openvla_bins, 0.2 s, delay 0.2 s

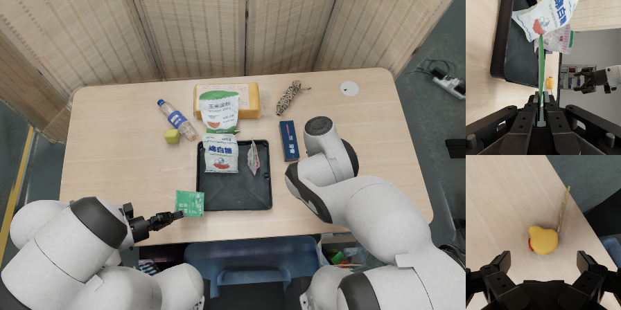R 317 88 1078, 32 49 81, -45 83 -33, 85. L -180 198 1072, 88 -26 40, 26 -45 -85, 4. Camera 1194, -1 -38 -93

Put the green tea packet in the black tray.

128 128 128 128 128 128 255 145 119 131 124 124 139 1
